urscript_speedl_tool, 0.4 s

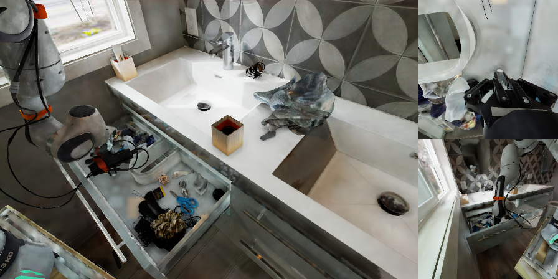R -453 686 517, -14 99 6, -77 -7 -63, 20. Camera 448, -4 71 71, 100 6 0

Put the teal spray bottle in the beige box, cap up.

speedl(in_tool([-0.042, -0.014, -0.202, 0.06, 0.07, 0.07]), a=5)
rq_move(254)
